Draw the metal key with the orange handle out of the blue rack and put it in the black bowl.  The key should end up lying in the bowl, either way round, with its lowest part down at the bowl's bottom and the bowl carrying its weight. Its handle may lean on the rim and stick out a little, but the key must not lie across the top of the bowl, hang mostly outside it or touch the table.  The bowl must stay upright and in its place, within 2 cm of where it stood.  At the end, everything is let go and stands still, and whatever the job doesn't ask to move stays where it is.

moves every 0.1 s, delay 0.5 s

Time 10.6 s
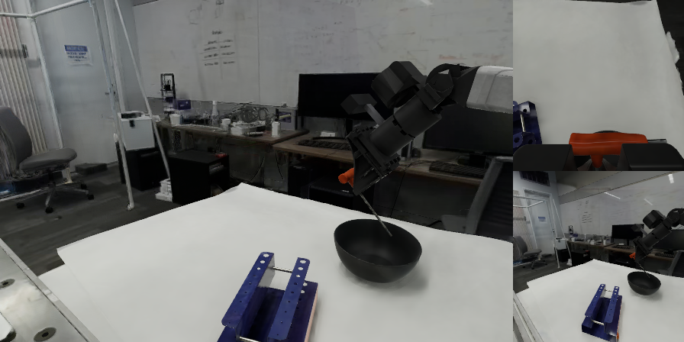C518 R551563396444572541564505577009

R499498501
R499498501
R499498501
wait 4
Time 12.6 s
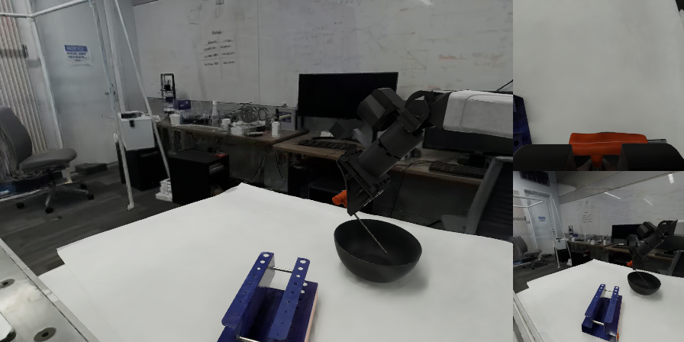C518 R550579398450579534564508576009

R503520496496500493492
R503518495497500493492
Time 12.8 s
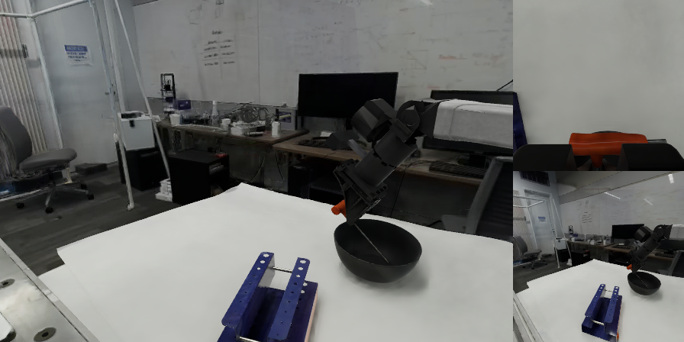C518 R550581398451581532564509576009

R502516496498500494492
R502513496498501494492
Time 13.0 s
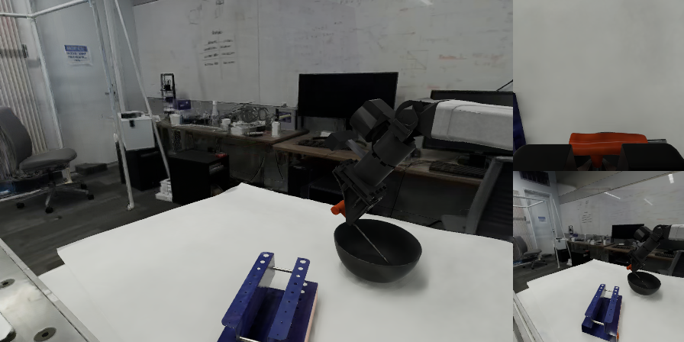C518 R550581398452581532565508576009

R502514496498500495492
R502515496498500495492
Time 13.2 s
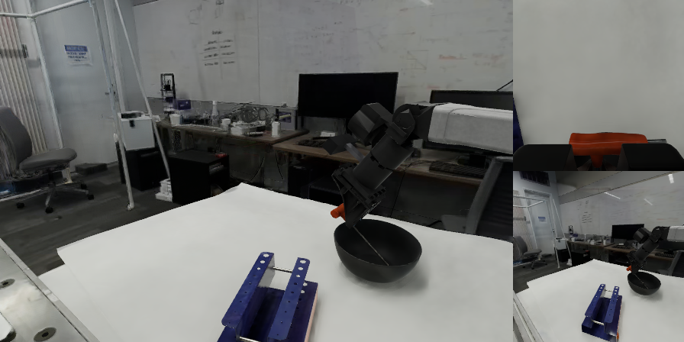C518 R550584398453583531565509576009

R502514496498500495492
R502514496498500495492
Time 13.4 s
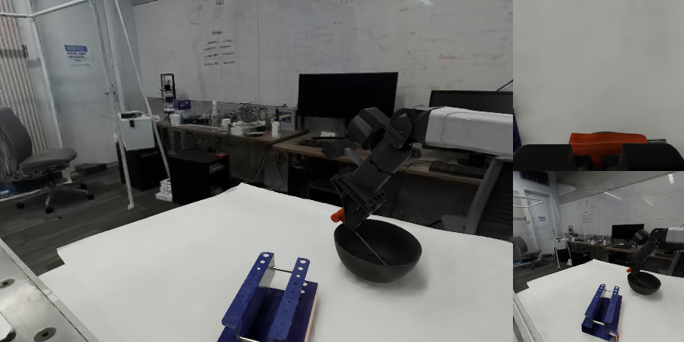C518 R550585398454583530565509576009

R502514496498500495492
R502514496498500495492
R502514496498500495492
R502513496498500495492
R502511497498500496492
R502505497499501497492
R502498499
R502496500
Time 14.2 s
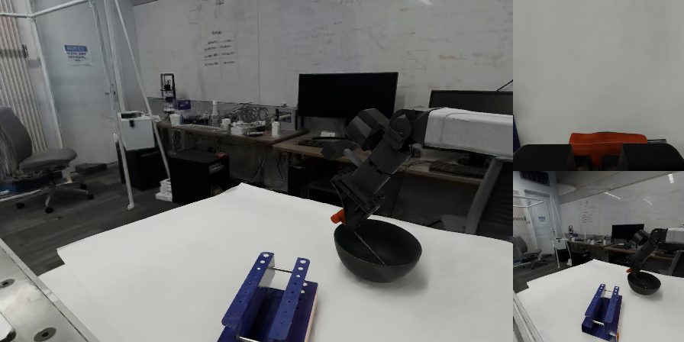C518 R550586398455584530565508576009

R502496500
R502496500
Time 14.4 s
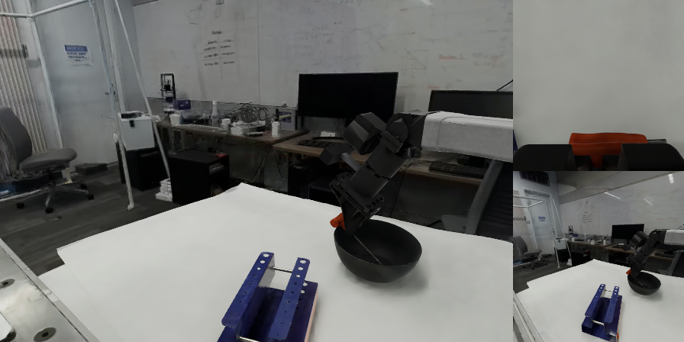C518 R550589397457585529565507576009

R501496500
R501496500
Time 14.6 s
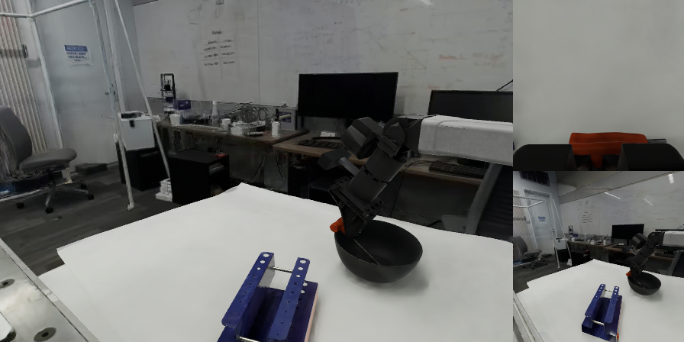C518 R550590397458586529565507576009

R500496501
R499496501
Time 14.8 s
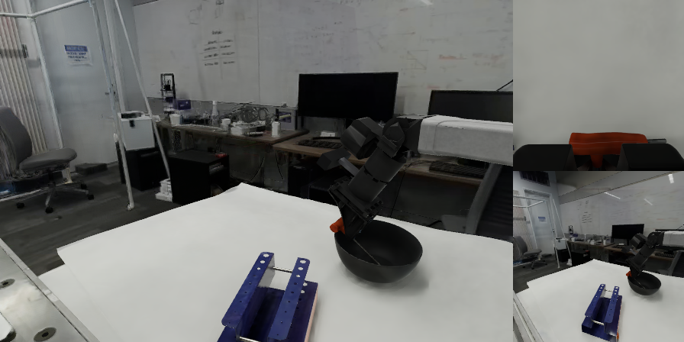C518 R550590397458586529565506576009

R499496501
R498497502
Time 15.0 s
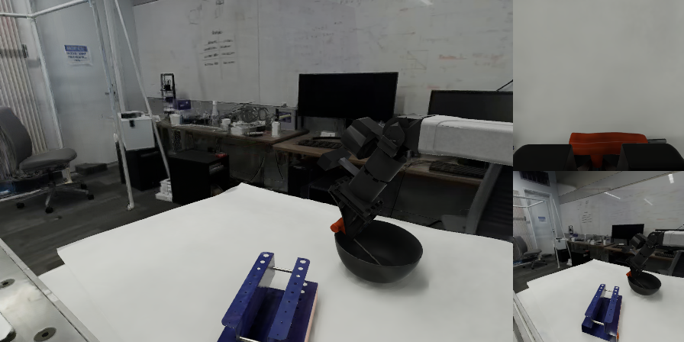C518 R550590397458586529565506575009

R498497503
R498497502
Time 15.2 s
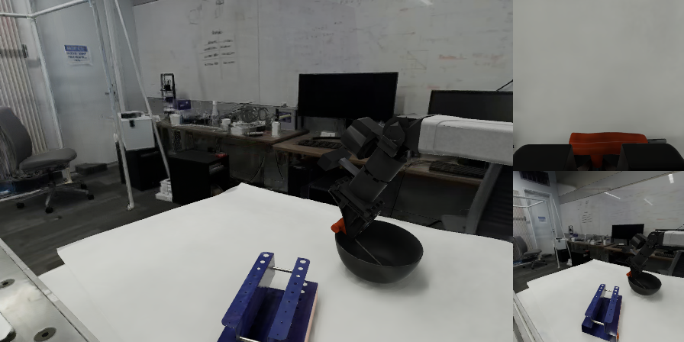C518 R551590397459587529565506575009

R498497502
R498497502
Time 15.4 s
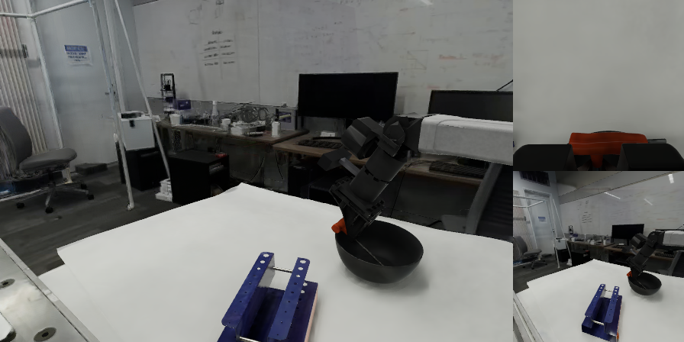C518 R551590396459587528565506575009

R498497502
R498497502
R498497502
R498497502501500502533
R498498502501500501533
R499498501501500501529
R500499500500500500507
hold
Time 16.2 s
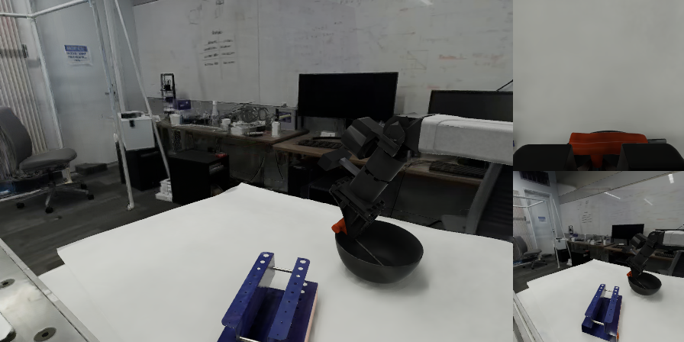C518 R551590397459587528565506575009

hold
hold
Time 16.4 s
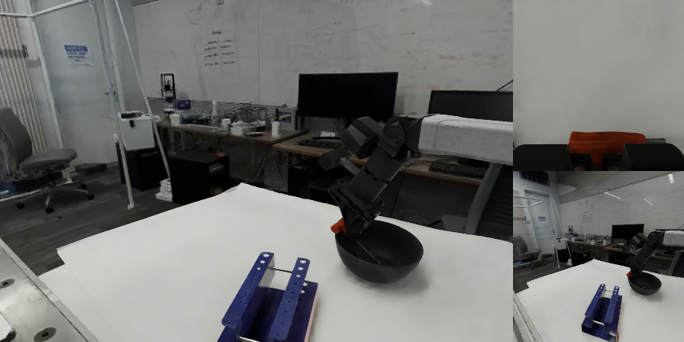C518 R550590397458586529565506575034

hold
hold
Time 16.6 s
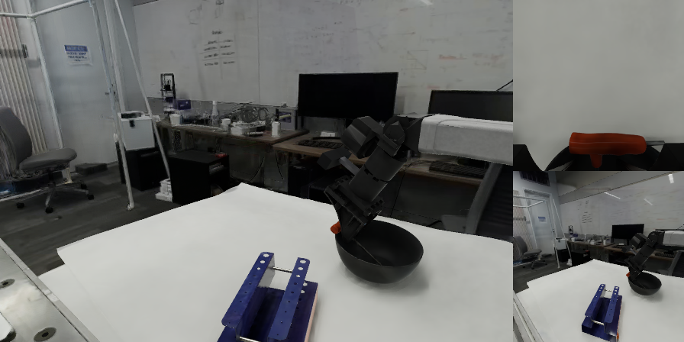C518 R550589397458586530565506575042

hold
hold
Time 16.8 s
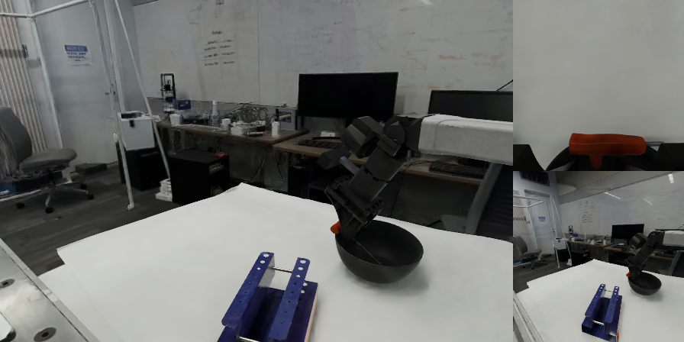C518 R550589397458586530565506575041

R503496498
R504493496
R509484493
R513475490
R517463487
R521454485
R521454486
R521459488
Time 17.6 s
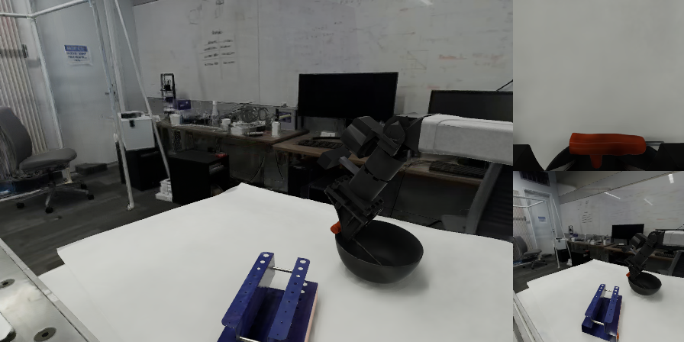C518 R550589397458586529565506575041

R517470490
R514481491
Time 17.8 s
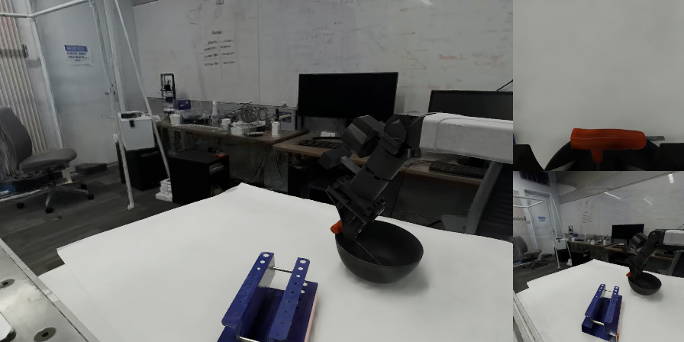C518 R552587395459587528566506575041

R510489492
R507492495
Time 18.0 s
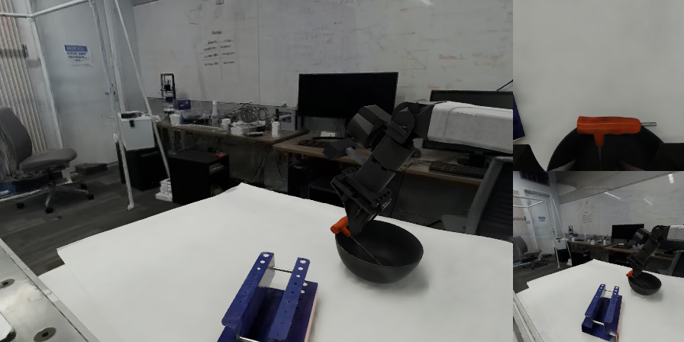C518 R554580394459586529566506575041

R505491496
R505491497
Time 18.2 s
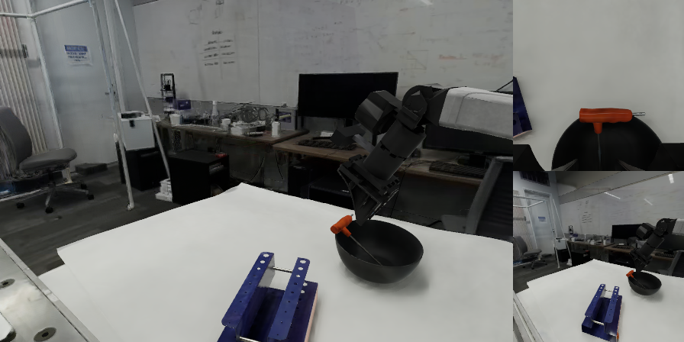C518 R556575393458585531566506574041

R504491498
R504491498
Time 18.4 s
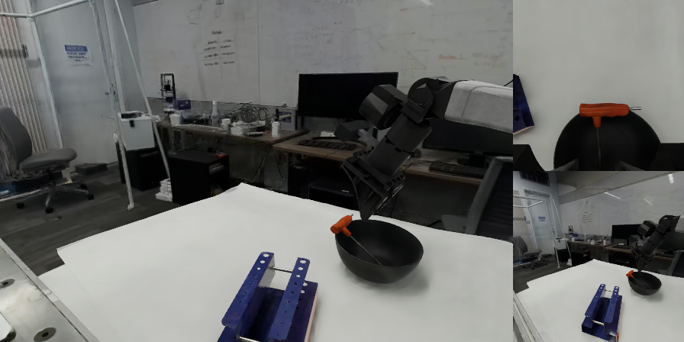C518 R557574392459586530567506574041

R504491498
R503491499
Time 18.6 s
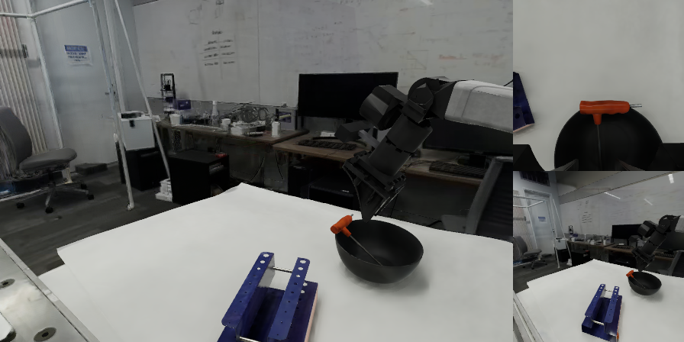C518 R557574392459587529567506574041

R501493499
R499497499
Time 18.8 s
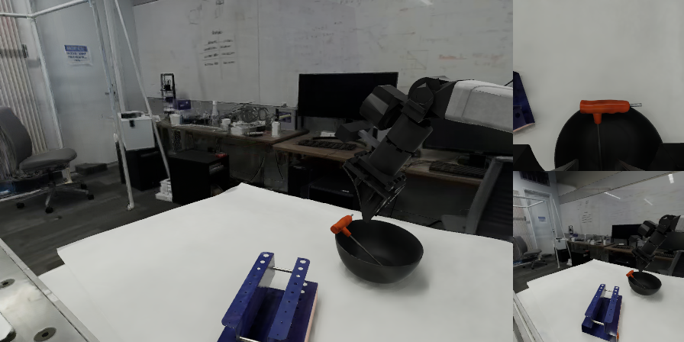C518 R557574391459587529567506574041

R498501499
R498503499
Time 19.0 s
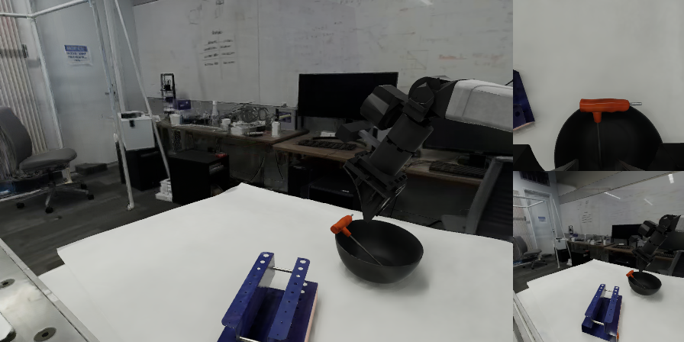C518 R558574391460587529566506575041

R499503500
R499503500
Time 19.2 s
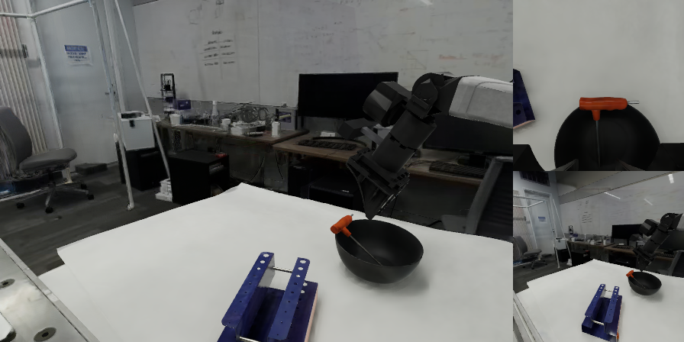C518 R559572391459586530566506575041

R499503500
R499503500
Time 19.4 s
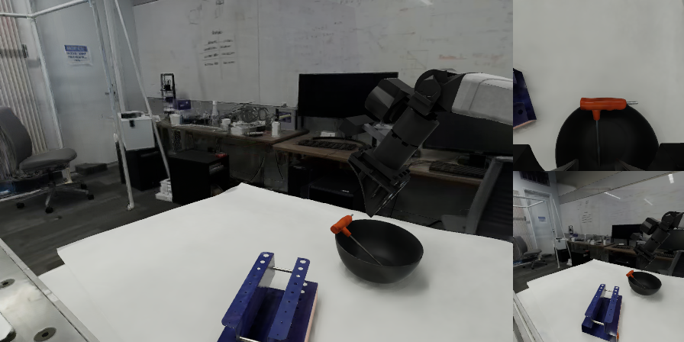C518 R559571391458586530566506575041

R499503500
R499503500
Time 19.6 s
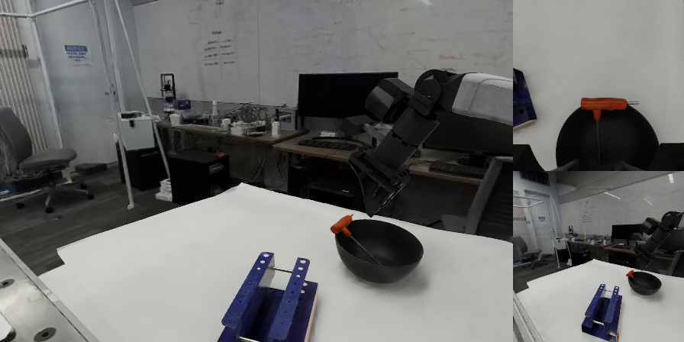C518 R559571391458586530565506575041

R499503500
R499503500
R500503500
R500503500
R500503500
R500503500
R500503500
R500503501
R500503501
R500503500
R500502500
R500503500
R500502500
R500503500
R500502500
R500502501
hold
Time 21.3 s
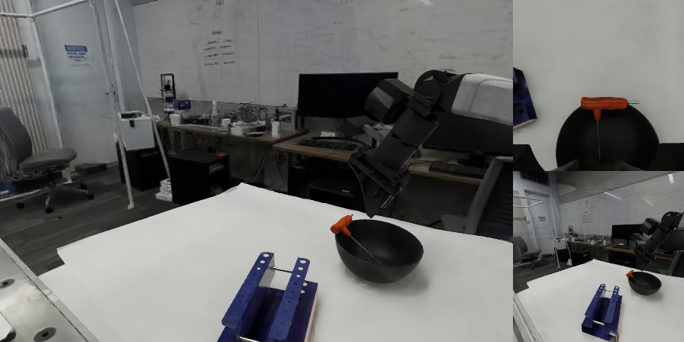C518 R559572391458586529565506575041

done
